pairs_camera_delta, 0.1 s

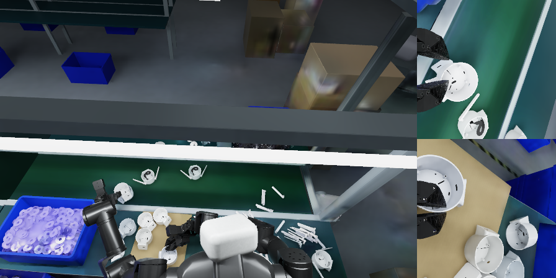R -229 592 1181, -65 63 42, -28 -72 64, 6. L -563 331 1295, -18 -1 98, 94 -30 17, 32. Camera 1383, 2 -63 -77

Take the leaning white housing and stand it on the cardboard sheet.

R: position x=+0 y=+18 z=+10 rotation rx=+0.4 ry=+0.0 rz=-1.1 grip=-6 | L: position x=-10 y=+1 z=+4 rotation rx=-1.0 ry=-2.5 rz=+0.0
